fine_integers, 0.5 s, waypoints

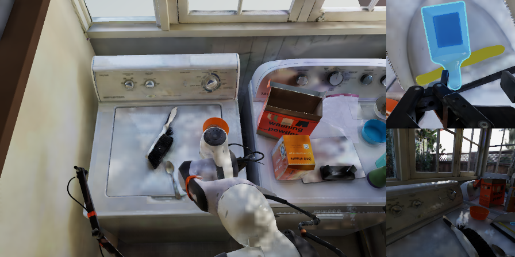R 434 190 96, 4 0 -100, -81 58 -3, 66. Camera 16 155 1239, 46 11 -88, 24 -97 0
43427,18964,9616,-14242,27621,-266,6588

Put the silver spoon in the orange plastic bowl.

39372,33944,9053,-8106,29548,-107,5438
